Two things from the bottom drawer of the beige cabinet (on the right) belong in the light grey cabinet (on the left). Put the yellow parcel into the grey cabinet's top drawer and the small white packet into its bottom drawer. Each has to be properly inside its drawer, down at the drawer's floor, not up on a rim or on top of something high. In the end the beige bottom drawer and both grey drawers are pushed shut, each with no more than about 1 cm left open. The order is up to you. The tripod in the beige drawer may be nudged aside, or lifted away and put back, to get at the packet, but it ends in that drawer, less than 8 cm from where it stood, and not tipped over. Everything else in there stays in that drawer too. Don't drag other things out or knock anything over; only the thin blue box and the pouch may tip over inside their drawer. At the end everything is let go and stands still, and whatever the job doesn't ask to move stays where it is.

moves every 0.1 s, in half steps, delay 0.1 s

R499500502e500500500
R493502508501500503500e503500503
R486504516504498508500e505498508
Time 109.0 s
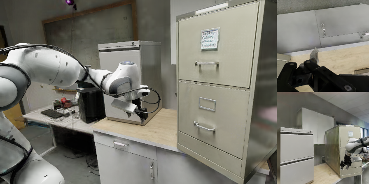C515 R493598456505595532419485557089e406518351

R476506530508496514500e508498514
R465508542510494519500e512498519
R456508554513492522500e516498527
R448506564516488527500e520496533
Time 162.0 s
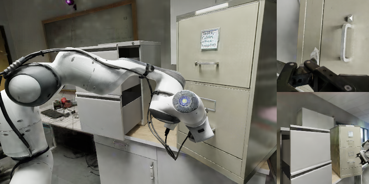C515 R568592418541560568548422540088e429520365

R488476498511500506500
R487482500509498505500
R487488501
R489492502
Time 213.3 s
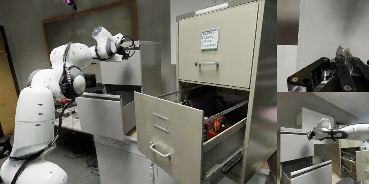C515 R480514553539548579411500545006e422527397

R500510404484492503500
R506514404479488505500
R512518406476484506500
R524520402471480508500
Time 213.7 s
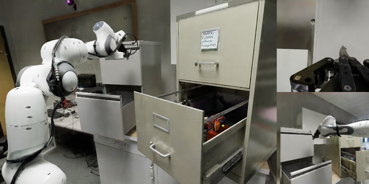C515 R482513540535554577409500542000e420522388

R522514418478484507500
R525510422479482505500
R525510422478480507500
R531512416478478509500
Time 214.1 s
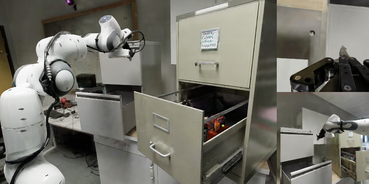C515 R488516529528563572407501536000e420521384

R525504433483482506500
R527502433485480507500
R526504431485478507500
R533506423482476508500
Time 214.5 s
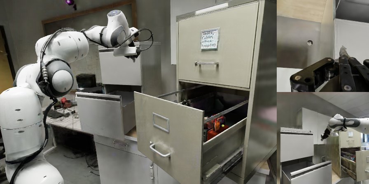C515 R494518518521571568404501529000e421521382

R527502440487480506500
R529502440489480507500
R529508440488478508500
R536512432486476510500
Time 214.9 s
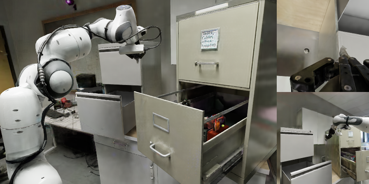C515 R500519507513576563402499521000e423521381

R530506449489480507500
R532506448492480505500
R529508445492480505500
R533512433491478507500
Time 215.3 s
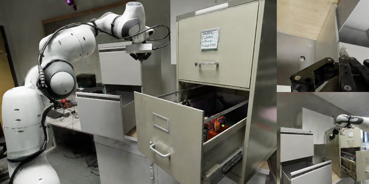C515 R505522497506581559401497514000e427522381

R527506446493482506500
R527508444495482507500
R526512441495480507500
R530516430493478508500
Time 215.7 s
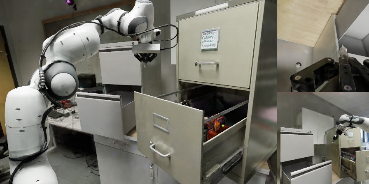C515 R511525487499584555401494508000e430523381

R525510445495482507500
R525510443496482505500
R524514441496480505500
R526518431495478507500
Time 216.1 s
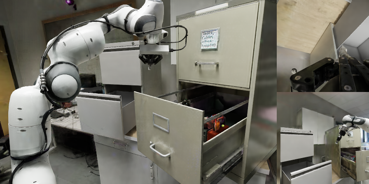C515 R516528477493586551400491502000e434524381

R520512446498482506500
R523514444500482506500
R520516439498480506500
R522522429498478506500
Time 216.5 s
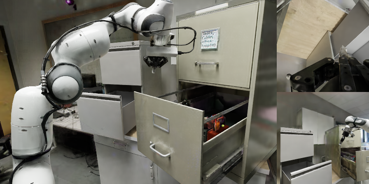C515 R520532467487587548401488495000e437525380

R518514445500482504500
R519518443500482504500
R518522441500482504500
R520526430500480506500
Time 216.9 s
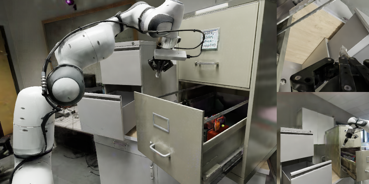C515 R524536456482587545402485489000e440526378

R514518445500484504500
R515522444500482506500
R513528441500480506500
R514534433499480508500
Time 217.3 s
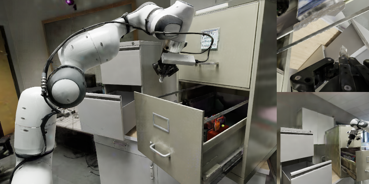C515 R527541446477588542403482483000e443527377

R513526449502484507500
R513532449502482507500
R509538448502480507500
R507546441501478509500
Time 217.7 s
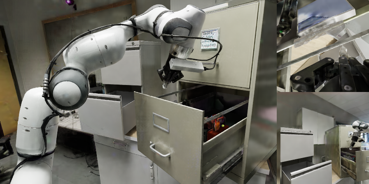C515 R530548437471587539405478477000e446528376

R505536453502484507500
R502548456499484508500
R495558456498482510500
R490570452496480511500
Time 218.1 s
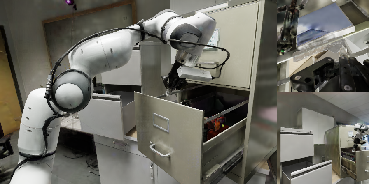C515 R532555429465586536408474471000e449530375

R492556459497482509500
R487562465497484509500
R481570470497484509500
R475582469494482511500
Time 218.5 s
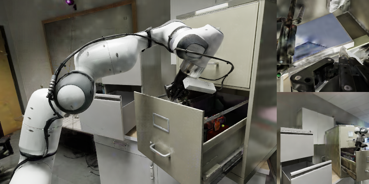C515 R532565424457585532412469465000e451531375

R479564475495486509500
R476568485495486507500
R472572494495488507500
R469580497496488505500
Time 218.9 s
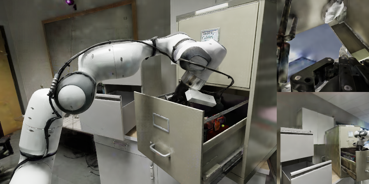C515 R529575421450582528416462461000e451531375

R474562501497490503500
R473554503497492501500
R473544505498492499500
R474540505499492497500
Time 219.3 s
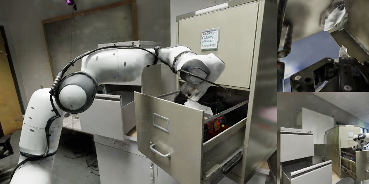C515 R526586421445580524419457459000e451531376

R475530504499494497500
R475524504500494496500
R478520502500494496500
R478516502500494496500
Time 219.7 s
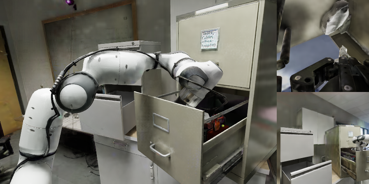C515 R524591422443579522421455458000e450531376

R478514502500494496500
R480514501500494496500
R482514502500496496500
R482514502500496496500
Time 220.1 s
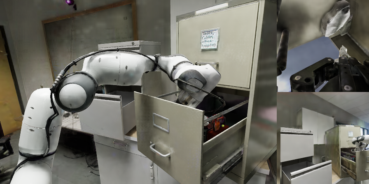C515 R522594423442579521422454458000e450530377

R485508501500496494500
R487502500500496494500
R487498500500496494500
R490496498502496494500
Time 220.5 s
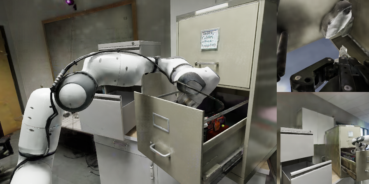C515 R521596423442578521422453458000e449530377

R490496498502496494500
R492496499500496494500
R492496499500496494500
R492496499
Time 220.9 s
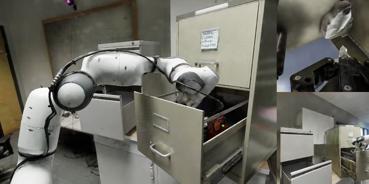C515 R521596423442579521422454457000e448530377

R496498500
hold
hold
R503504499
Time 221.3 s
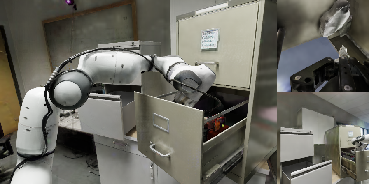C515 R520595423444580520422456456000e446528376

R504502500
hold
R504500500
R504500500
R504500500
R504500500
R496516500497496501500
R487530500497492501500
R480544501495488502500
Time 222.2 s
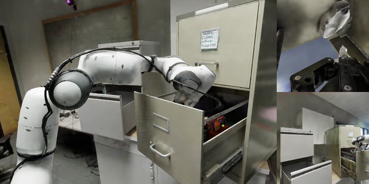C515 R519596422444580520422456456000e446528376

R473554505495488502500
R472552507495490502500
R471548508497492503500
R472542507
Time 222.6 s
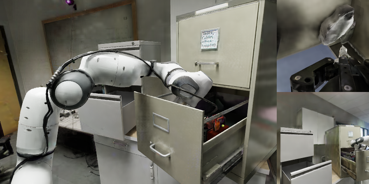C515 R517603423442580515425454453000e446528377

R472538507
R477526504
R477522504
R477516504
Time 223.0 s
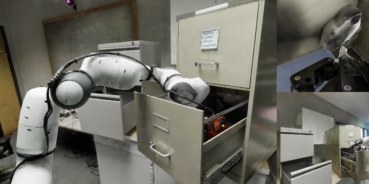C515 R514608423441579514426453452000e445528378

R479510505
R477510504
R475510504
R477508504
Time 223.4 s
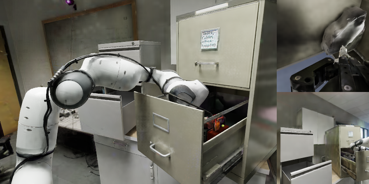C515 R513611423441579513426453452000e445528378

R475508504
R475510504
R478508502
R480504503
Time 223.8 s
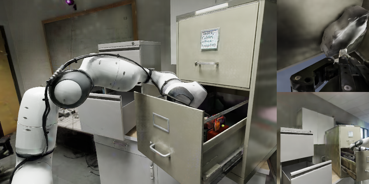C515 R512613424441579513426453452000e444528378

R484500503
R487498501
R487496501
R487496501
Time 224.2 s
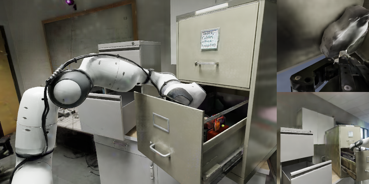C515 R511613424441579513426453452000e444527377

R489496502
R491498501
R496500500
hold
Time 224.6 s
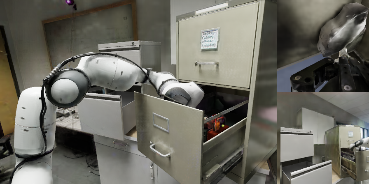C515 R509613424441580513426453451000e442526377

hold
hold
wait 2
R510504497500502496500
R515508493498502493500
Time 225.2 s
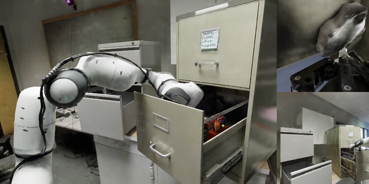C515 R509613424441580513426454451000e442526377

R520510486497500490500
R522508481497500490500
R524506475495498490500
R526502471493496489500
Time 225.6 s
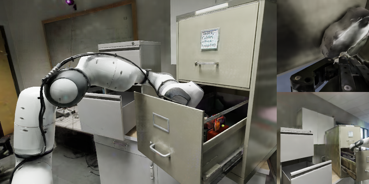C515 R512615423445583512424456452000e442526377

R530500466492496488500
R530498464492496488500
R532498465492494488500
R534498466491494490500
